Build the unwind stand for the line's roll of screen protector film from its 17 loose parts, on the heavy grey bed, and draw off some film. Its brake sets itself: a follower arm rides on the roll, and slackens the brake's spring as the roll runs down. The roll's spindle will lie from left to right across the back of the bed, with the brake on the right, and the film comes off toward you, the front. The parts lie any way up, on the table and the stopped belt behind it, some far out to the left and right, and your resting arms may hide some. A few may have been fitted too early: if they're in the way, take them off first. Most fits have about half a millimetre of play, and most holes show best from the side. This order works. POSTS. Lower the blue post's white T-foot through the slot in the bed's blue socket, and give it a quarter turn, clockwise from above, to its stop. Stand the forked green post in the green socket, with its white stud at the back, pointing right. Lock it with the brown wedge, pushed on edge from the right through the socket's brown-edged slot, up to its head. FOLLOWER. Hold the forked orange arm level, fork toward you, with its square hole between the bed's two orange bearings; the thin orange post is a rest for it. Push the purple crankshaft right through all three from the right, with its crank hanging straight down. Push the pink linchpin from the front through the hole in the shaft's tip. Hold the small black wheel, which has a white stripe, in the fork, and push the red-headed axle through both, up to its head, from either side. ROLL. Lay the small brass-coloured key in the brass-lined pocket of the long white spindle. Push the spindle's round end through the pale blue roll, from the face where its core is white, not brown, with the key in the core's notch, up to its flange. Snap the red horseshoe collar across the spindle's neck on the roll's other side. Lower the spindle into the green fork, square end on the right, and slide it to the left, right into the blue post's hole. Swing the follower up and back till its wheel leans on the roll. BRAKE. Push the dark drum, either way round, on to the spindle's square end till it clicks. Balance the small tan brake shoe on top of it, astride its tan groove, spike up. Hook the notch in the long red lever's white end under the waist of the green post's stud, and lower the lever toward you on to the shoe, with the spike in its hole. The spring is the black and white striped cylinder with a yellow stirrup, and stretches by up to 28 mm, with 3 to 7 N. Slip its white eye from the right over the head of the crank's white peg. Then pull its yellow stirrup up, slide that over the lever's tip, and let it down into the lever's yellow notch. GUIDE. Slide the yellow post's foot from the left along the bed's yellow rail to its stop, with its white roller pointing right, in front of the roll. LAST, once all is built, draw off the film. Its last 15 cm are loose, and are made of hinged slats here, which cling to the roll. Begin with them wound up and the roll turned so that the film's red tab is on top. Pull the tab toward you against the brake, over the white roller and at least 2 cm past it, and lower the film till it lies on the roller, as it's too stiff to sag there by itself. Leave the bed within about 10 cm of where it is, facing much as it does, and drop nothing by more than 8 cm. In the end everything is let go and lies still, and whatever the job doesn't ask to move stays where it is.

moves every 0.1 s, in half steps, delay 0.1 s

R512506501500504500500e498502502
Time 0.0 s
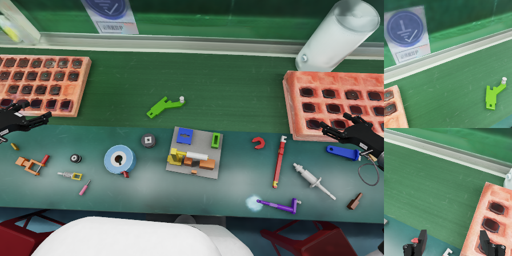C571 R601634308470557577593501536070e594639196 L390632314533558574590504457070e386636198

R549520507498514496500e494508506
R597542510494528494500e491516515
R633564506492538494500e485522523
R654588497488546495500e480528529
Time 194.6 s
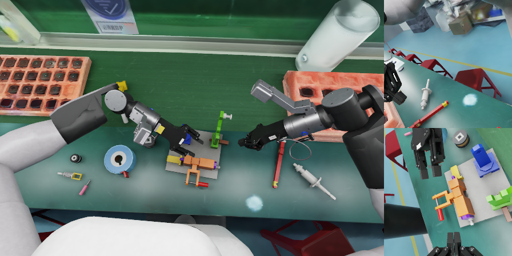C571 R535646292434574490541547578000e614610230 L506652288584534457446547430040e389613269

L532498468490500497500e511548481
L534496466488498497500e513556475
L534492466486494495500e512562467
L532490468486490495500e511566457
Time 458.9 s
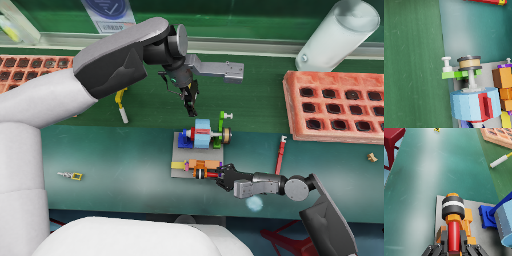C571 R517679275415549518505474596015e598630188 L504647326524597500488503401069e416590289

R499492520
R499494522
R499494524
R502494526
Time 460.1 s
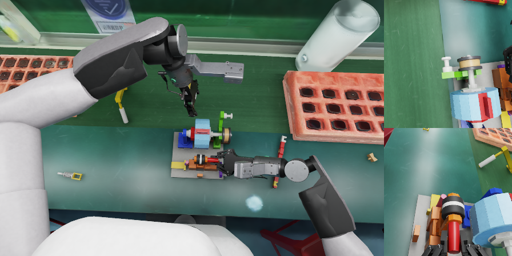C571 R517676286415549518505473596015e601633199 L504647326524597500488503401069e416590289

R501500510e507496514
R501502510e509494513
R499502510
R498502508
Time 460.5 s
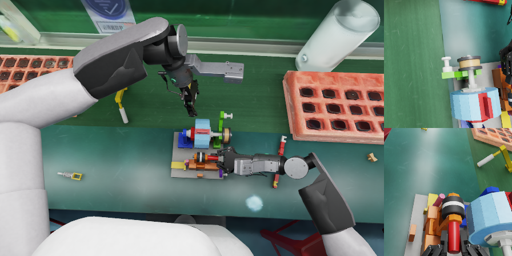C571 R517676288415549518505474596015e602633201 L504647326524597500488503401069e416590289

R498502508
R498502508
R501502510
R499502510
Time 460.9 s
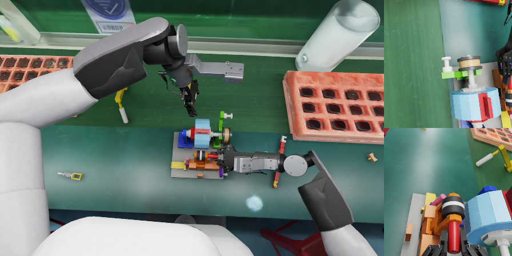C571 R517677290415549518505473596015e601634203 L504647326524597500488503401069e416590289

R498502508
R498502508
R498502508e505496512
R498500508e507494512
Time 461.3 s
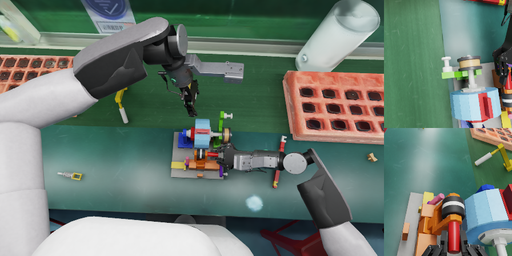C571 R517677291415549518505474596015e601634204 L504647326524597500488503401069e416590289

hold
hold
hold
hold
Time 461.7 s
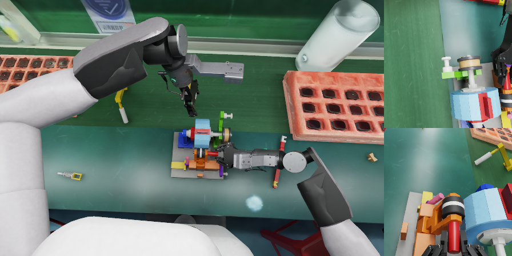C571 R517677292415549518505474596015e602634206 L504647326524597500488503401069e416590289

R500498500500500502524
R500498500500500502524
R500502500500500500520
R502504500500500498505
hold
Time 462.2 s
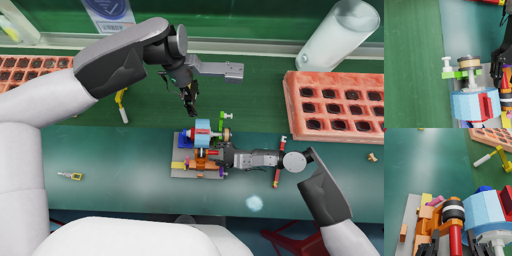C571 R517677292414548518505473596037e602634206 L504647326524597500488503401069e416590289

hold
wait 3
R530476494
R561452486
R557430488500500498532
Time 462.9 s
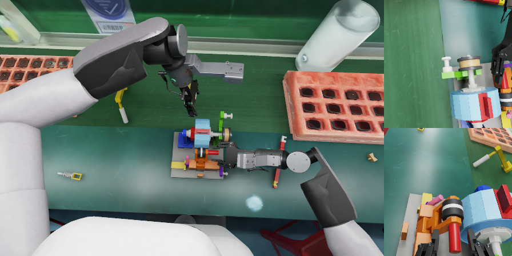C571 R520673292414548518506474596038e604631205 L504647326524597500488503401069e416590289

R537418488498500496532
R516446493500500498521e524456495
R506486496502500498505e514474499
R502504494
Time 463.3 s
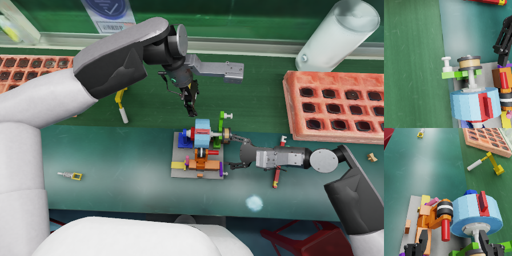C571 R527661290415549518506474596068e609622202 L504647326524597500488503401069e416590289

hold
hold
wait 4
R514508507502500496500e502496502
R560530524507506482500e506488498
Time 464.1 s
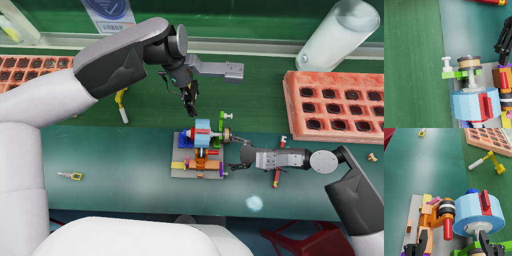C571 R527662290415549518505474596068e610620202 L504647326524597500488503401069e416590289

R625554544512512463500e509474491
R686564553513516447500e513462489
R734562552514516435500e515454489
R765544544514516429500e517448491
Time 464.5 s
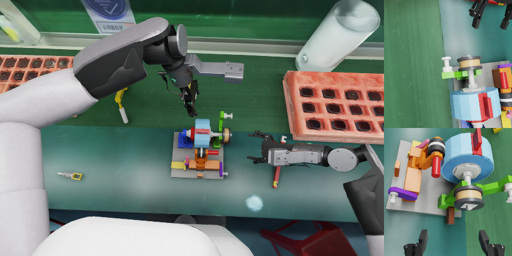C571 R556672299434569529503463593068e612615201 L504647326524597500488503401069e416590289

R780520531510514427500e516446497
R774494519506512428500e516448503
R749470509502510434500e512454507
R706458499499506446500e511460509
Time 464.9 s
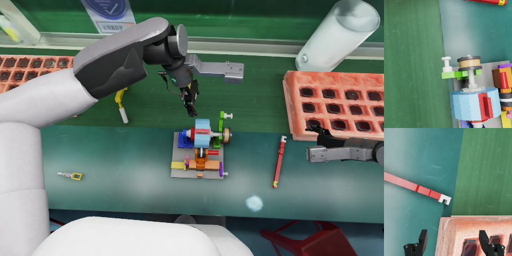C571 R611674305480590539489458590068e614606200 L504647326524597500488503401069e416590289

R654460497497506458500e509470509
R592474496498504474500e504482508
R536490496498502492500e502492504
R510500497
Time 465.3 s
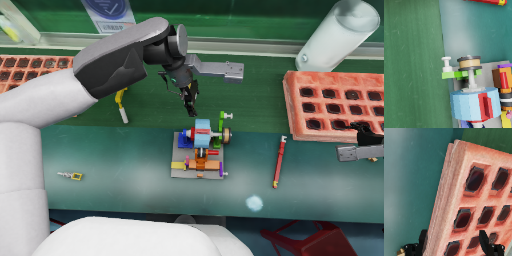C571 R637667305504592539482462591068e616600202 L504647326524597500488503401069e416590289

hold
hold
hold
R508504498500500498500e500504498
R528512496500502494500e498510498
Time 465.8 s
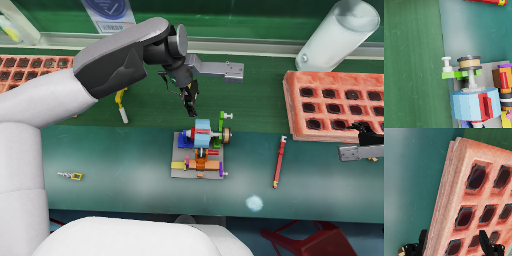C571 R638667305504592538482463591068e616600202 L504647326524597500488503401069e416590289

R554524493499504488500e498516502
R575536487499506482500e496522504
R587546483497504480500e496528506
R591556478495502478500e495532512
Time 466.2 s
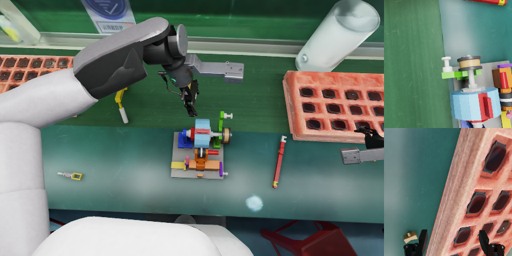C571 R650673303515592536479467592068e616603203 L504647326524597500488503401069e416590289

R591560478491502477500e495534518
R585564477489498477500e495536524
R577560481487494477500e494534528
R565558482485492477500e494532530
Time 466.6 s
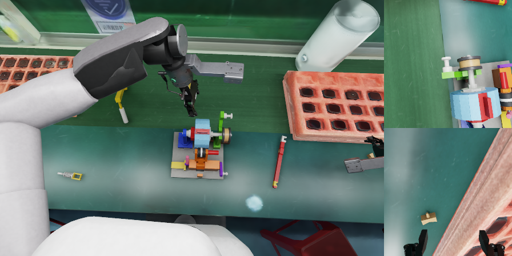C571 R669685297531590529473479594068e615610207 L504647326524597500488503401069e416590289

R553550487485490479500e494528532
R544542491485490483500e494524530
R534532496487490487500e496518528
R524520501489492489500e497512524
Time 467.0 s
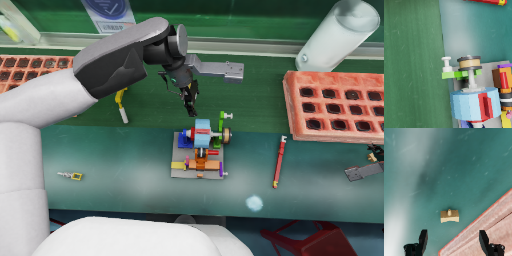C571 R680695294543588521464495593068e614614212 L504647326524597500488503401069e416590289

R514512499494496494500e497508514
R504504502e498504506
hold
hold
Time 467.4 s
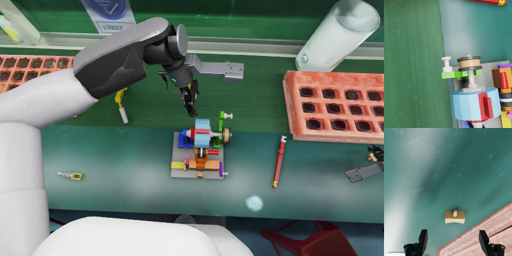C571 R683697293546587519461500592068e613616215 L504647326524597500488503401069e416590289

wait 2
R506508504500500498500e494514504
R519522509502500496500e483540517
R515538515e472558530
R503538518e474550530
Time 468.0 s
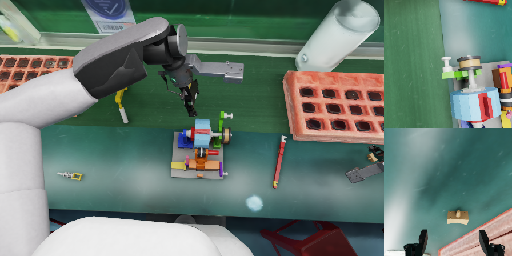C571 R686700294548586519460502592068e612620217 L504647326524597500488503401069e416590289

R495520514504502504500e487524517
R496504508
hold
hold
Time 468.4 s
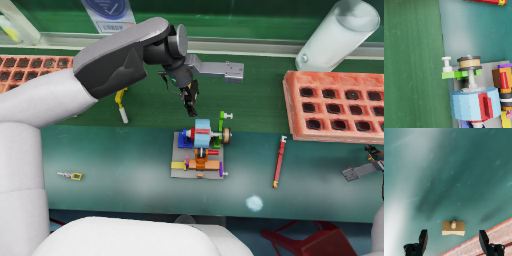C571 R685703295547586520461500592068e609625220 L504647326524597500488503401069e416590289

hold
hold
R502502502502500500483
R504504502502500500482
R504506500500500500488
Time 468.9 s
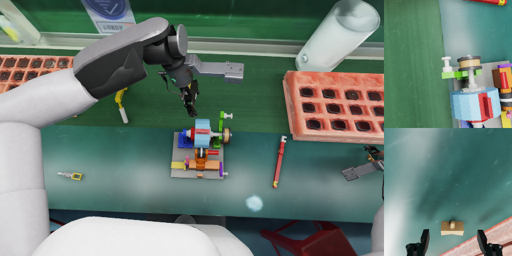C571 R686703296547586521461499592059e609625220 L504647326524597500488503401069e416590289

R504508502
R504508502
R502506502
R502506502500500500488
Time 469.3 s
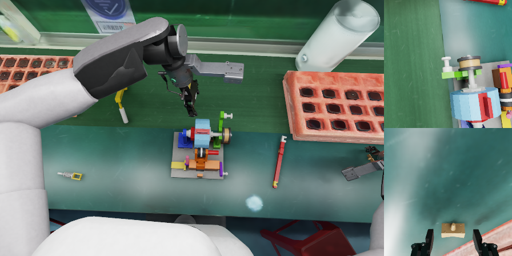C571 R686705296547586521461499592052e608626222 L504647326524597500488503401069e416590289

R502506502500500500488
R504508500500500498492
R502504500
hold
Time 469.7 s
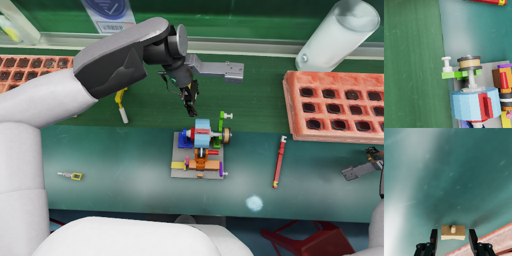C571 R687706296547586521461499592041e608626222 L504647326524597500488503401069e416590289

hold
hold
R500502500500500500474
R500502498500500500474
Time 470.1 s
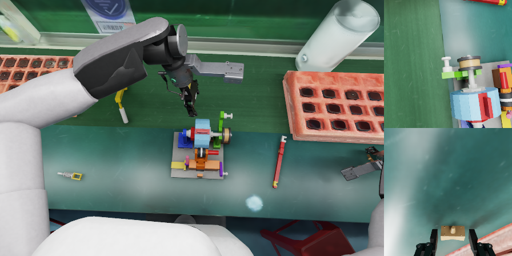C571 R687706296547586521461499592037e608626223 L504647326524597500488503401069e416590289

R500502498498500500483
R500502498498500500485
R500502500500500500485
R500502500500500500485
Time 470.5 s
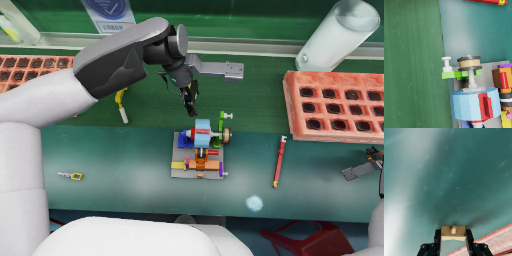C571 R687706296548586521461500592031e608626222 L504647326524597500488503401069e416590289

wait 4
R500458498
R500414498
R508382504
R506382504
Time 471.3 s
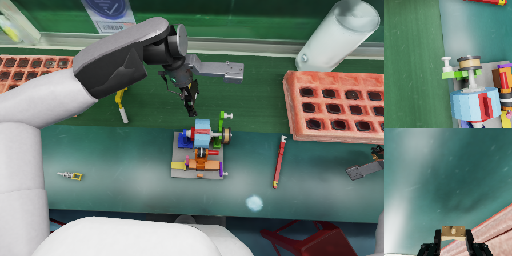C571 R686696296546586520461500592031e610623219 L504647326524597500488503401069e416590289

R504386504
R506384504
R506426504
R504470504
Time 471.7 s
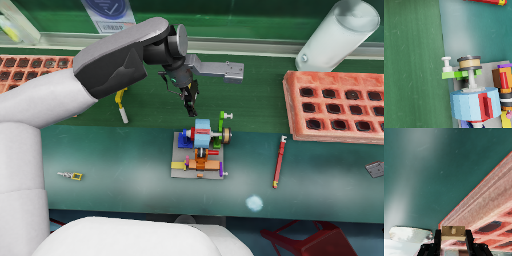C571 R687676296547586520461500592031e613617216 L504647326524597500488503401069e416590289

hold
R500496502
R502494502
R500494502
R500496502
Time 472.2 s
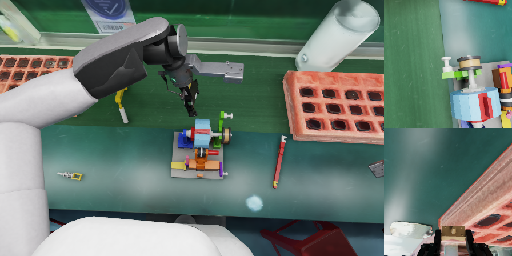C571 R687674296547586520461500592031e613616215 L504647326524597500488503401069e416590289

hold
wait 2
R498500504500500502490e500498504
R487502515502500504490e500498506
R474502530506498508490e500500506
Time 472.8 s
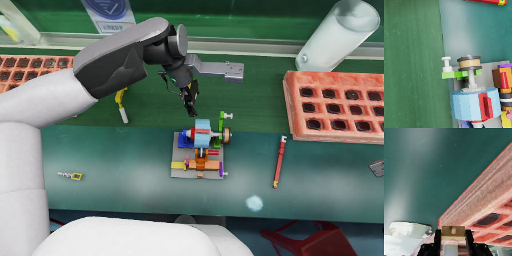C571 R686674297547586521461499592031e613616216 L504647326524597500488503401069e416590289

R459502545511496509490e500500506
R443502558513494513490e501498510
R428502567513494515490e501496512
R416500573515494519490e501496514
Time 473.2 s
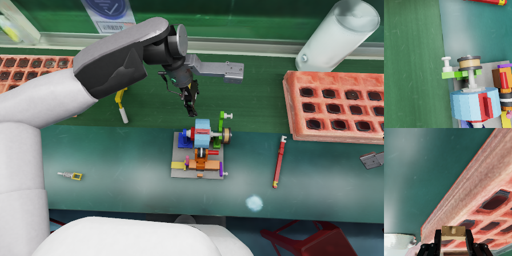C571 R677675306538588528459489591031e613616217 L504647326524597500488503401069e416590289

R402500576515492523490e501496516
R390498577516492525490e501494518
R378496576514492529490e501492518
R368494570512492531490e501492520
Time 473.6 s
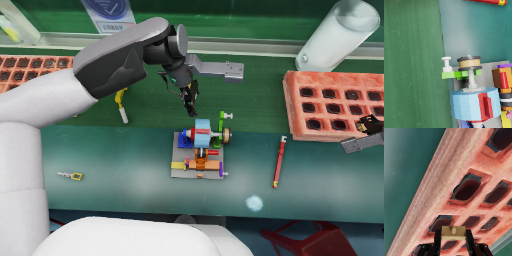C571 R655676321520590539459471587031e614615220 L504647326524597500488503401069e416590289

R362490565510492533490e501492520
R353488555508492536490e501490520
R350486543504494538490e503488518
R348484531500494540490e503486518
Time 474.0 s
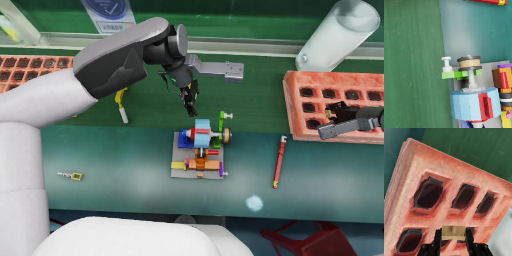C571 R626675333494589546465455582031e614613224 L504647326524597500488503401069e416590289

R347482519498494540490e503486518
R350480507494496540490e503486516
R353478495488496541490e501486518
R359476487486496541490e501484518
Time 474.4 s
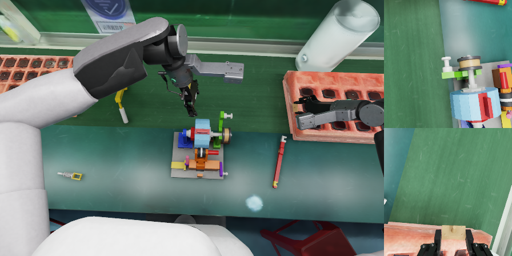C571 R594672336466584543478449583031e614610227 L504647326524597500488503401069e416590289

R364474478484496539490e503484516
R374474468480498537490e503484514
R383472461476498536490e501484512
R393472456474498534490e501484512
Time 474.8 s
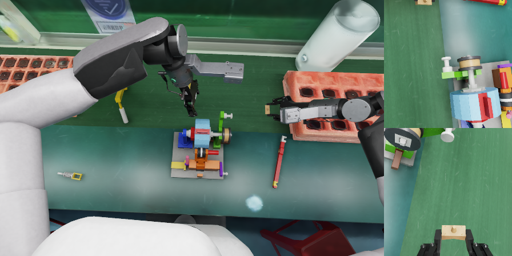C571 R567667330442575531492456590031e615607230 L504647326524597500488503401069e416590289

R403472456474498532490e503484510
R415472453476498528490e502486508
R425472454476498526490e502486506
R433472456475500524490e502488506
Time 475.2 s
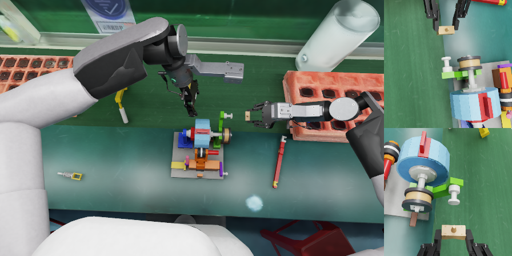C571 R547661321425564518500473596031e615605232 L504647326524597500488503401069e416590289

R443474459475500522490e500490504
R452476463479498517490e500490504
R462480470483498513490e500492504
R470482476487500511490e500492502
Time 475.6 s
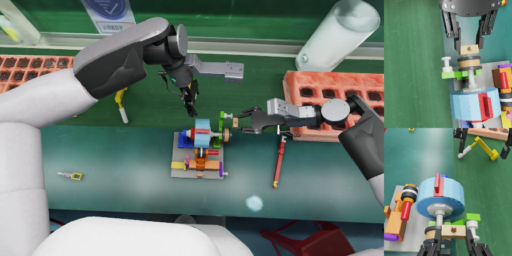C571 R536656313416554508503490599031e615603233 L504647326524597500488503401069e416590289

R481486483489500509490e500494500
R489492489492500504490e500498502
R496496496e500500502
hold
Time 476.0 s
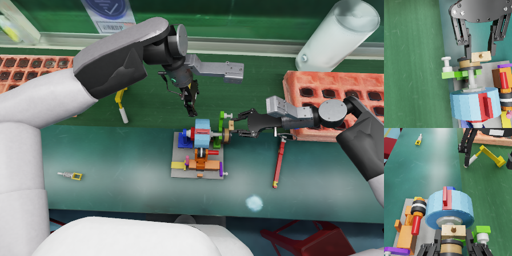C571 R533654310414551504503497600031e615602233 L504647326524597500488503401069e416590289

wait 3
R498526502e496506506
R496574500e493514518
R498590496e491516521
R500552494e495508512
